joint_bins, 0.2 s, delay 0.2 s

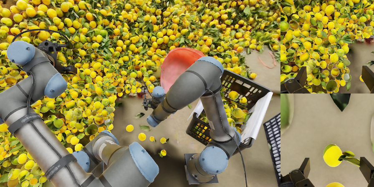R joints -47 -127 -128 -15 90 -49, 425 -105 53, -1 0 -100, 100 2 -1, 79. L joints -46 -55 -110 -85 70 39, 378 376 609, 47 -2 -88, 0 -100 2, 87. Camera -159 30 1239, 55 -2 -84, -3 -100 0

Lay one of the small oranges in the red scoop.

128 129 128 127 128 128 229 128 128 128 128 128 128 253
